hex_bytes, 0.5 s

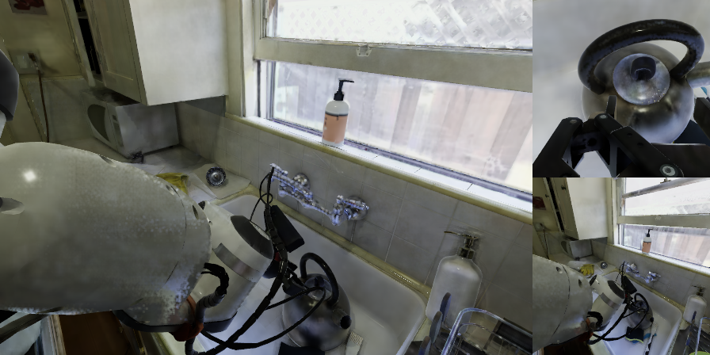R 97 540 486, 65 72 24, 35 -1 -93, 74. Camera 559, 1 46 89, 100 -2 0

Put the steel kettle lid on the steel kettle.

7F681873C7847FC88100A
